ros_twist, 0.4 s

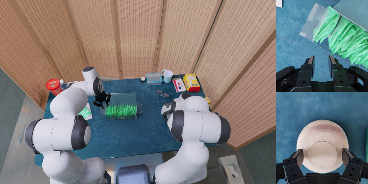R 407 -344 70, 0 0 -100, 10 -99 0, 64. L 461 188 202, -20 -17 -96, 52 -86 4, 24. Camera -126 -22 1228, 57 -2 -82, -2 -100 2

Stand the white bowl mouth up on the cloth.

right_twist: {linear: {x: -0.001, y: 0.000, z: -0.001}, angular: {x: 0.00, y: 0.00, z: 0.00}}
right_gripper: {position: 0.060}
left_twist: {linear: {x: 0.002, y: 0.000, z: -0.002}, angular: {x: -0.01, y: 0.00, z: 0.00}}
left_gripper: {position: 0.025}
